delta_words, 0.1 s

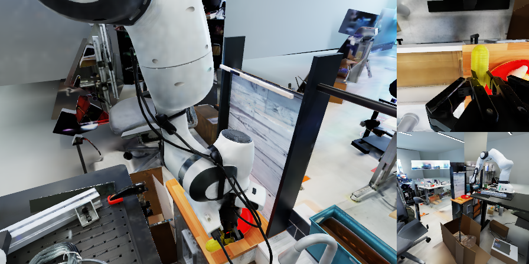R 72 597 428, -3 100 0, -45 -1 90, 21. Camera 654, 0 50 87, 100 0 0

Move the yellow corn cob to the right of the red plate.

R right 8 down 14 near 2 tipright 2 close 21
